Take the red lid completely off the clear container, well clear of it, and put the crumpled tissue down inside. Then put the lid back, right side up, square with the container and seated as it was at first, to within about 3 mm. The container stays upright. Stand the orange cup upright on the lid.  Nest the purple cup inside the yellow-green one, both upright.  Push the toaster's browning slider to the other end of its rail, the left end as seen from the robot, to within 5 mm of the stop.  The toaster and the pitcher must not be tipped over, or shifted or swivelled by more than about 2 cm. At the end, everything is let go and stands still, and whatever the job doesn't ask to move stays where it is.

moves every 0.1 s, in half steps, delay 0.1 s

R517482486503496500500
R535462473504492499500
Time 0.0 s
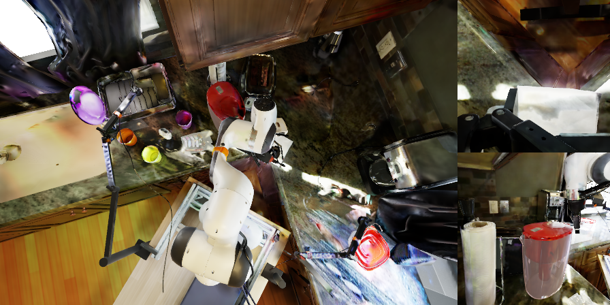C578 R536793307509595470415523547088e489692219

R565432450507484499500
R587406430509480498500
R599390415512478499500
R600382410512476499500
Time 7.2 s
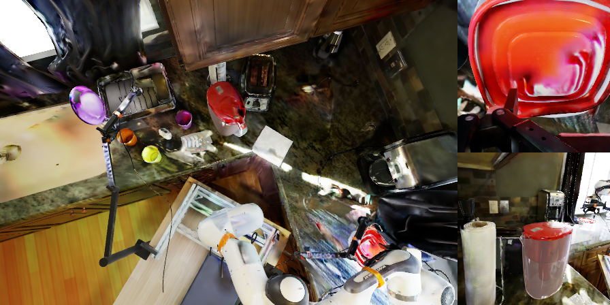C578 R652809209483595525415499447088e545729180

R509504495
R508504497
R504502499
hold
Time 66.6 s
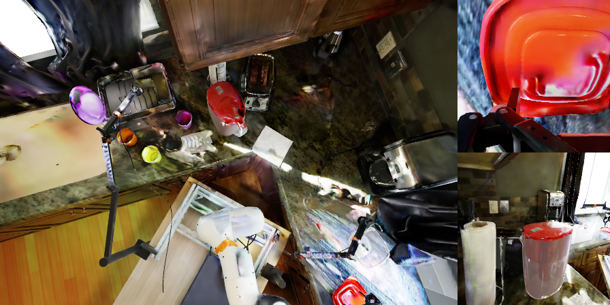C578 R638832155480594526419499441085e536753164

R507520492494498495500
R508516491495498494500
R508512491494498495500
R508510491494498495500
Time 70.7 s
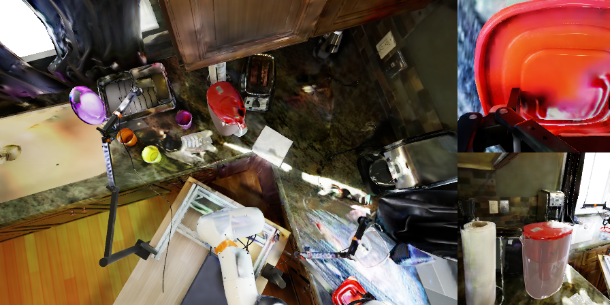C578 R638838154482596521420498441085e535754163

hold
R500500503501500502484
R500500503501500502484
R498500501501500502487
R499504506503500500489
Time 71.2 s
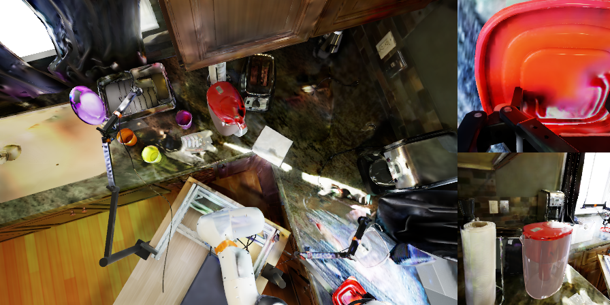C578 R638838153482596521420498441080e535754163

R499504506503500500489
R499504506503500500489
R499504506
R499502506
R501502504
R500502503
R500472503
R501442504
R500396503
R502352499
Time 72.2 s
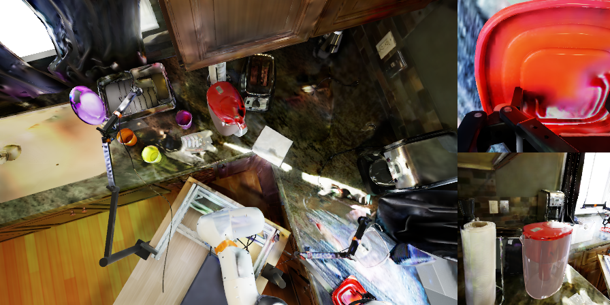C578 R638835155482596523420499441079e535752164

R505324504
R504358499
R506362511
R511396534
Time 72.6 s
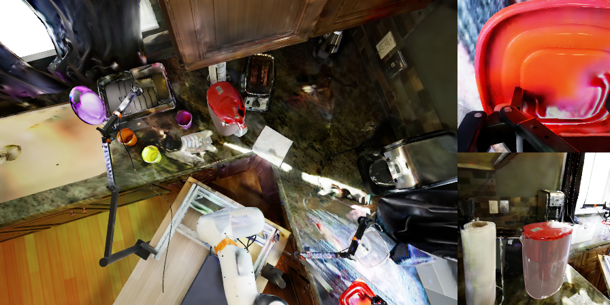C578 R639816156482596523420499440079e535746166

R518418559
R523432576
R518450559
R516464563498504501490
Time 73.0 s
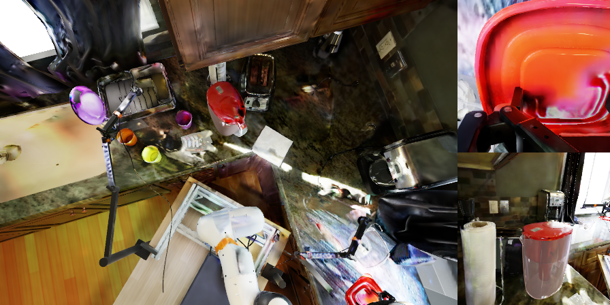C578 R642808166482596523420499440079e537742168

R514470567
R517474581
R514474563
R520474568
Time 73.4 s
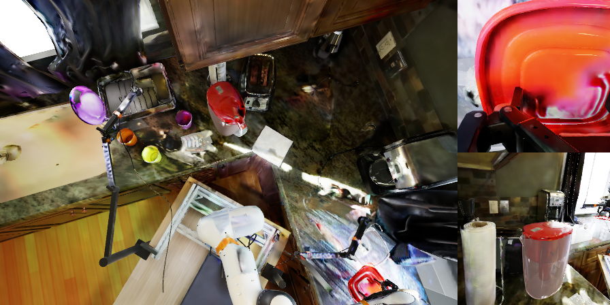C578 R644807177480595524420498441079e540741170

R524474573498504494490
R527474583499504493490e506496505
R520474565498504494490
R523476568499504493490
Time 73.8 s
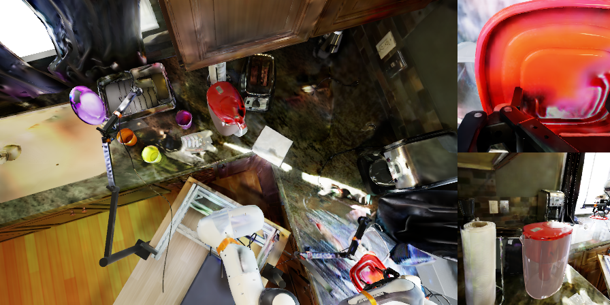C578 R647807188480595523419497441079e542741171

R527478573499504493490
R530478583501506494490
R526478569501504494490
R524484563501504494490
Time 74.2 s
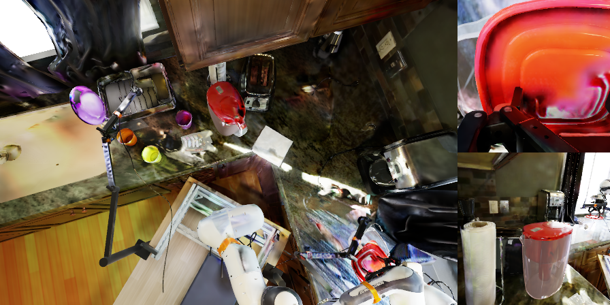C578 R650807199480595523419497442079e545741173

R522490554502504493490
R520492548502504493490
R520494542502504493490
R519496538502504493490
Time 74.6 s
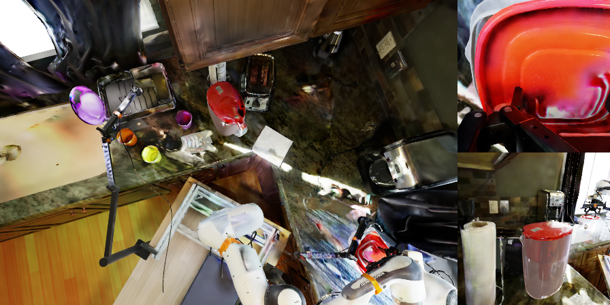C578 R652808207480595523419497442079e547741174

R518494529502504493490
R515498519502504493490
R513502510501504494490
R511504504501504494490
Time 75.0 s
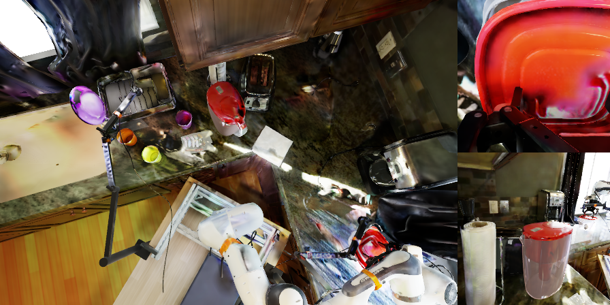C578 R653809211481595524418498442079e548742175

R512506503501504494490
R512506503501502494490
R514502502501502494490
R514496502499502493490
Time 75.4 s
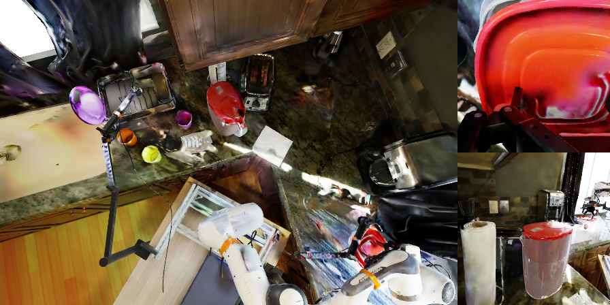C578 R652812211480595525418498443079e548743174

R516492501499502493490
R514488499499502493490
R514488499498502494490
R514488499498502494490
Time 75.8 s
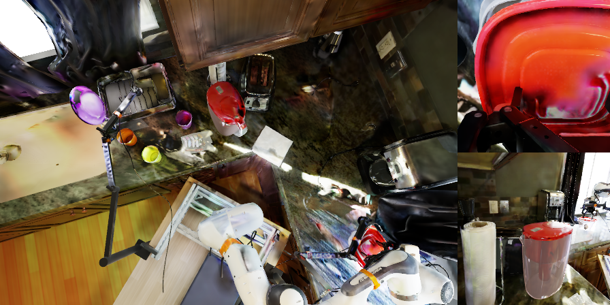C578 R653812211481595525418498443079e548743174

R512488499498502494490
R509488498498500494490
R505490496
R500494497
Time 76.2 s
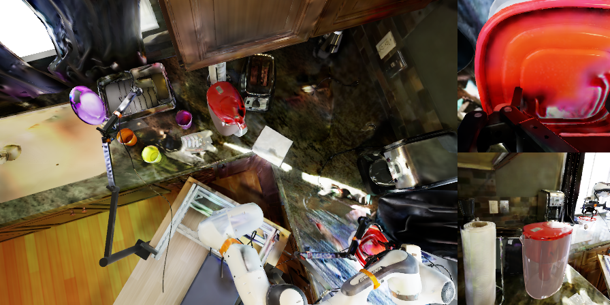C578 R654811211483595524418500443079e548743174

hold
R496502498
R496502498
R496502501
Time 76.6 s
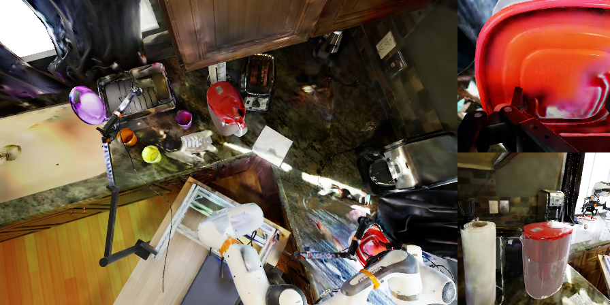C578 R654811211484596524418500443079e548743174

hold
hold
hold
hold
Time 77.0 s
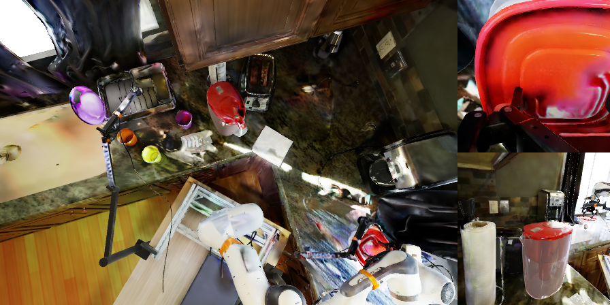C578 R654811211484596525418501443079e548743174

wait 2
R500510500
R500516500497502500490
R500522500
R499524498
R499526498
R499526496
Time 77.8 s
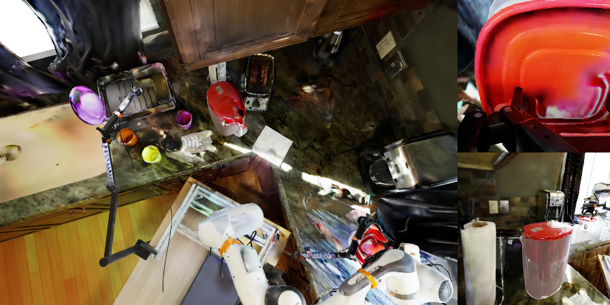C578 R654813212484596524418501443079e547744173

R499528496
R499522496
R500516497
R502510496
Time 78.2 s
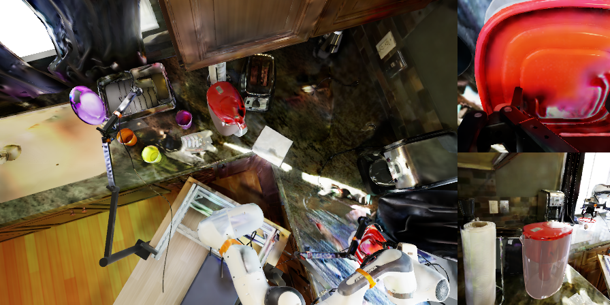C578 R654816212484596525417501444079e547745173

R501508494
R501508494
R501508494
R501508494
R501508494
R501506494
R501506494
R499504496
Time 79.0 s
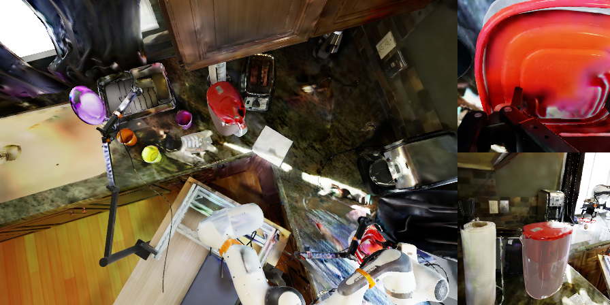C578 R654817211484596525417501444079e547746173

hold
hold
hold
hold
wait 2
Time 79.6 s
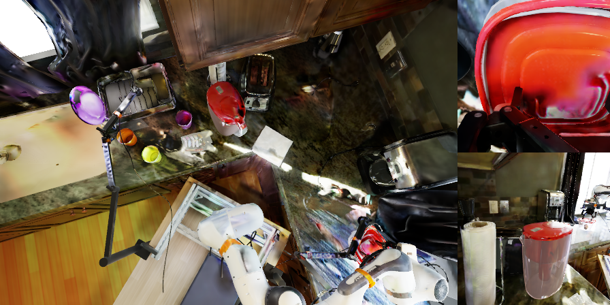C578 R654817211485596524417500444079e547745173

hold
hold
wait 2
R498500501500500500514
R498500501502500499509
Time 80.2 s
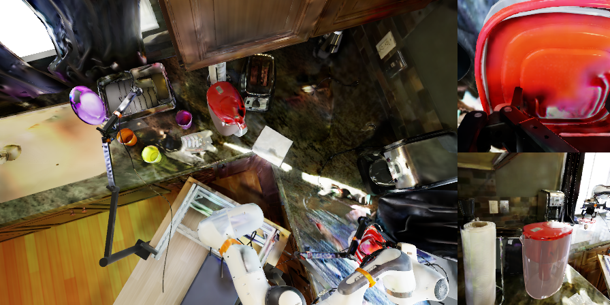C578 R654817211484596523417500444079e547745173

R498500501502500499509
R501494504
R501494504
R501494504
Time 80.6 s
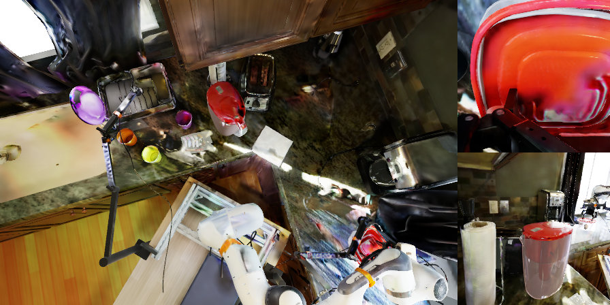C578 R654817211484596523417499444088e547745173

R501494504
R501494504
R501494504
R501494504
R500494503
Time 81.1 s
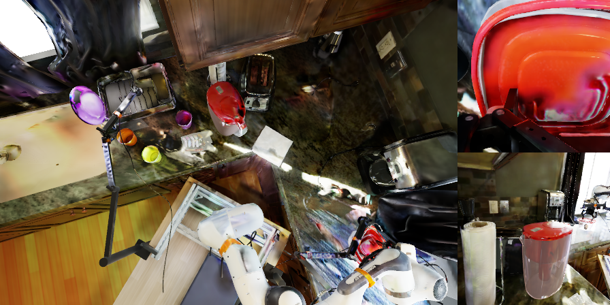C578 R654817211485596523417500444088e547745173

R500466503
R498438501
R485400491500494500500
R468372479497490502500
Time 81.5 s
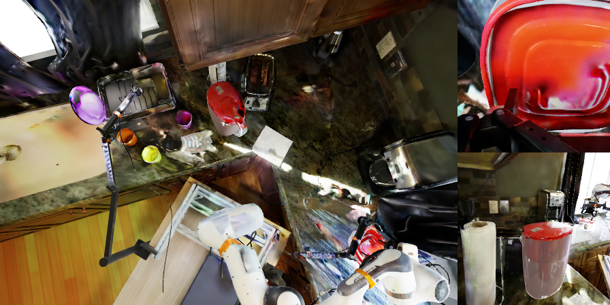C578 R654811212486596525417503444088e545742173

R448358462495484504500
R435358452495482504500
R425362447497478502495
R421368447497478502495
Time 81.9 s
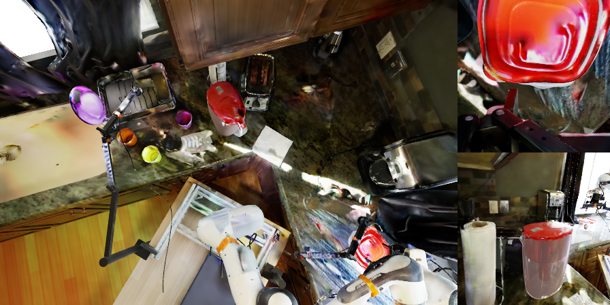C578 R646789208485596524423503436087e539735173

R415372452497478502494
R412376459497478502500
R404380471497482502495
R396384480497484502500
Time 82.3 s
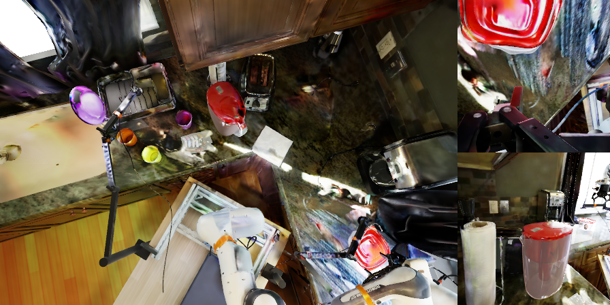C578 R633770202483596522430504428080e530728172

R385394493496486501495
R377404505494488499500
R384426514494494499500
R395446518
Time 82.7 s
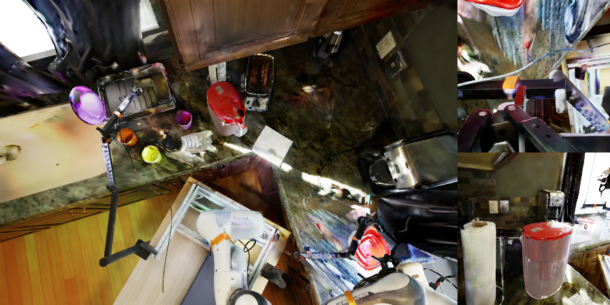C578 R616753204483597520436505423075e519723172

R405460521494500499500
R431476516
R433480524497504500495
R429482532498504501495
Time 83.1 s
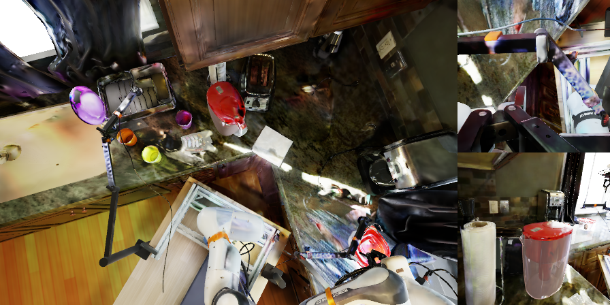C578 R605748207484597517438504421073e509720172

R421480541499504498500
R433484532
R431490536499506498500
R431494541499506498500
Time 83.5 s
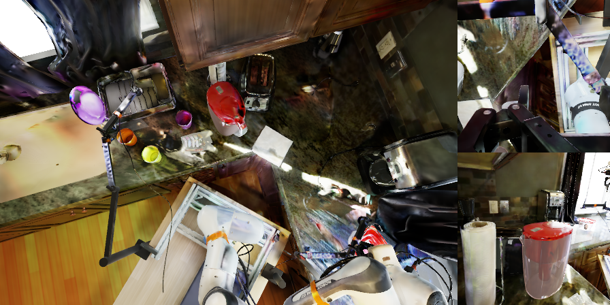C578 R596745214485598515439503421070e502720172

R425496551500504497500
R439496539
R442498543499504496493
R441502548499504496493
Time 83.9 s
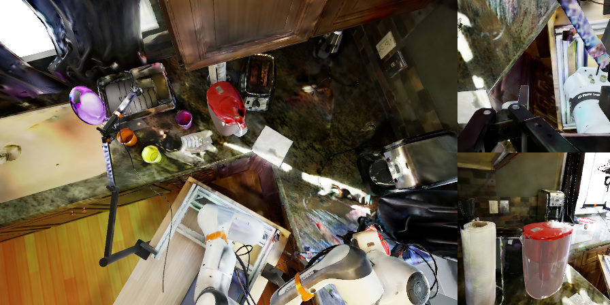C578 R586745222485598512441501420068e497721172

R437504559499504493495
R451502548501506494500
R452506550499506493500
R453508554501504492500
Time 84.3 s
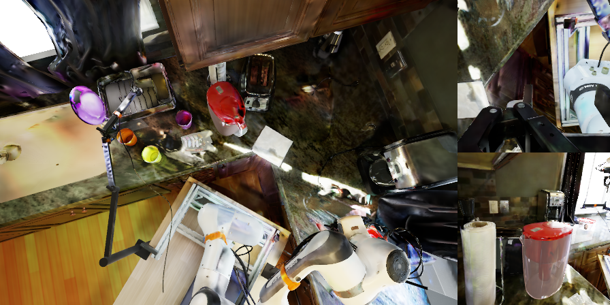C578 R578746231486599509442499418062e494722171

R448510563501504492500
R457506549502504493500
R457508549502504493494
R455510553502504493494
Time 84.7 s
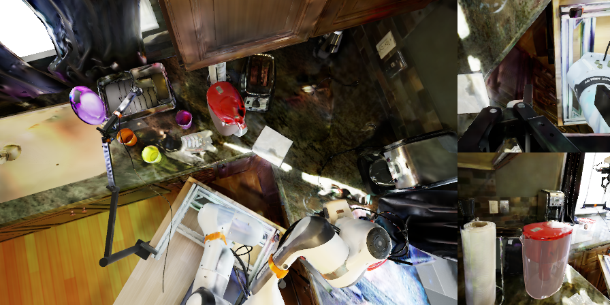C578 R571749241487599507444499417061e492723171

R448512561501504492500
R458508548501504492500
R456508547501502492500
R452508550502502493500
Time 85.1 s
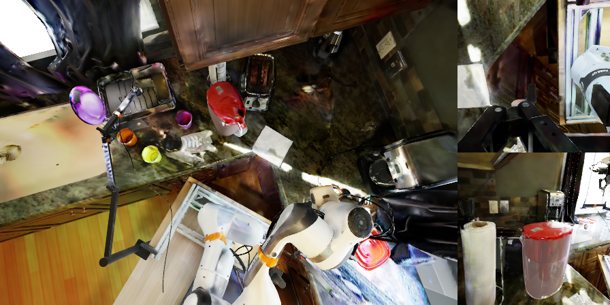C578 R564752250489599505446498416056e491723171

R444510559502502493500
R457506546504502492500
R454508548504502492500
R449508552505500494500
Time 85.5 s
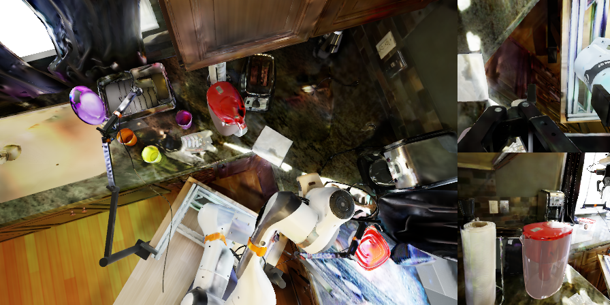C578 R557755258490599503448498415056e490723171

R441510558505500494500
R453504547505500494500
R451506548504500492495
R448508551507498492495
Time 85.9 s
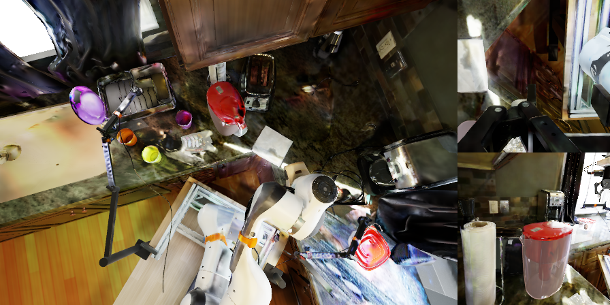C578 R549759267491600502450498413055e490723171

R440510557507498492500
R450504544507500492500
R448506543505500494500
R443506547507498492500
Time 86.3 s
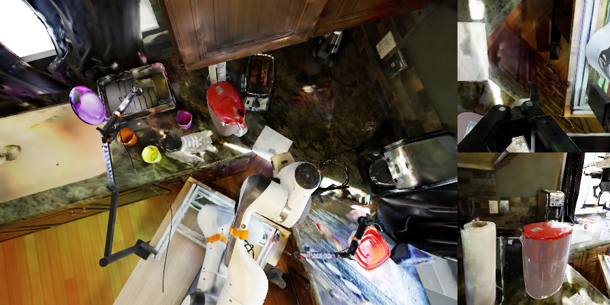C578 R541763275493600502453498412051e492722171

R436510555507496492500
R449504542507498492500
R448506543505498494500
R443506547506498495500
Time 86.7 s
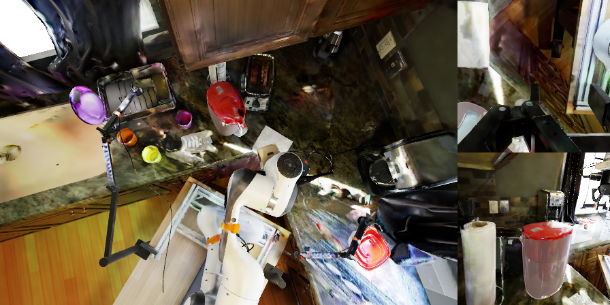C578 R532767282494600502457500410051e494722171

R435510553506496495500
R448504543505498494500
R447506546505498494496
R442506550506498495500
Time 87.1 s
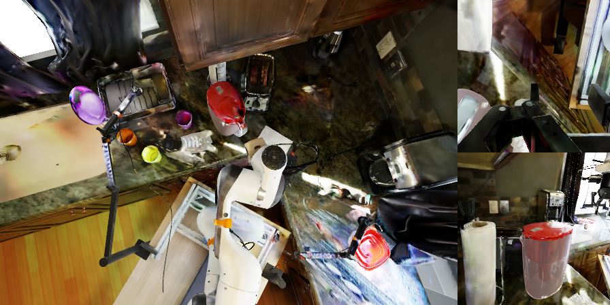C578 R523771288495600503460501408051e497721172

R435510556506496495500
R448504543504496495500
R444506546504496495500
R440506549505496496500
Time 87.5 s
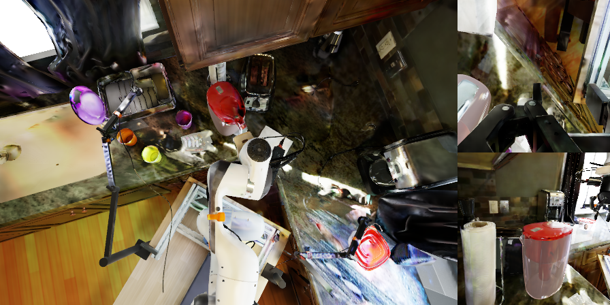C578 R515775295496600504464502407047e500718174

R430508557506496495500
R443504544505496496500
R442504545504496495500
R437506549505496496500e514466535
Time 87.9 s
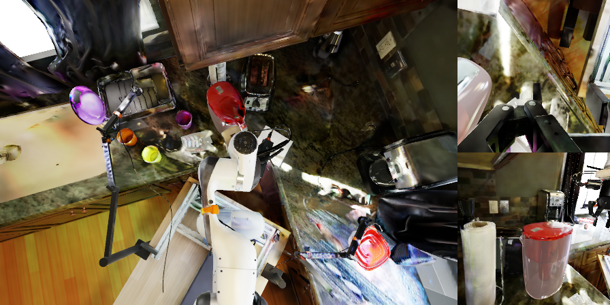C578 R506779302497600505468503405047e503713179

R427508557506494495500
R440504547506496495500
R438504548504496495500
R434504552505494496500
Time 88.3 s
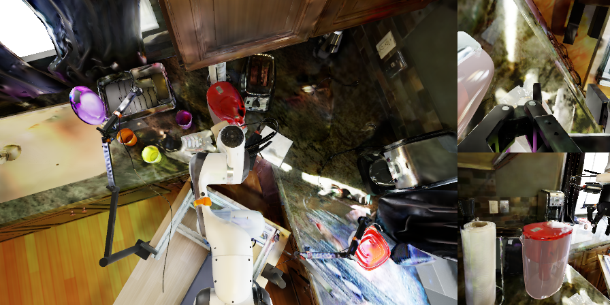C578 R498783308498600506471505404047e504708185

R424506559505494496500
R435500550505494496500
R432498553505494496500
R426496558505494496500
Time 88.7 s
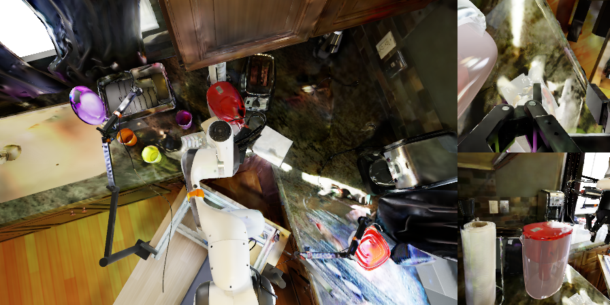C578 R489789314498600507475506403047e504702192

R418498564506494498500
R429492555505496496500
R427494557503494498495
R421496561504494499495
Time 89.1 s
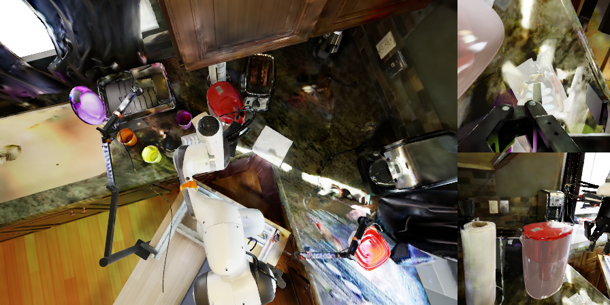C578 R481793321499600508479507403046e504697201

R412498566504492499500
R423494555504494499500
R420496557503494498500
R415496561504494499500
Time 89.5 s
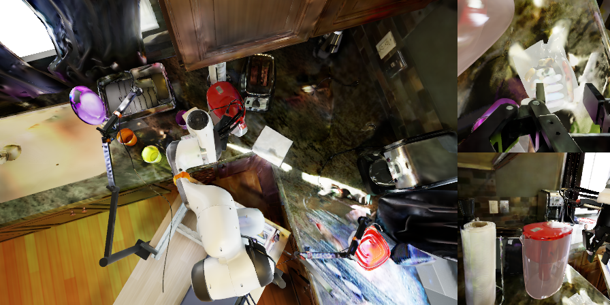C578 R473797327500600508483508402042e502693212

R406498568506494498500
R420494557504496499500
R418496561503496498500
R416496565505494496500
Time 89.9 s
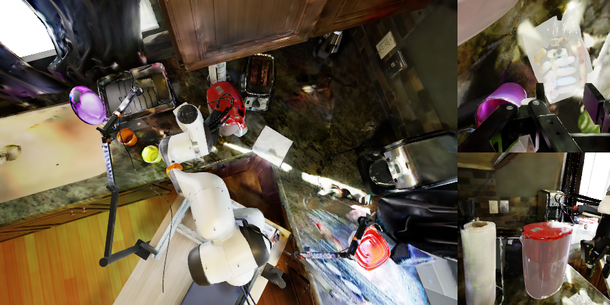C578 R463801334499600509485508401042e500690223

R411498572506494495500
R425494561506494495500
R431504558506494495500
R441510554506496495500
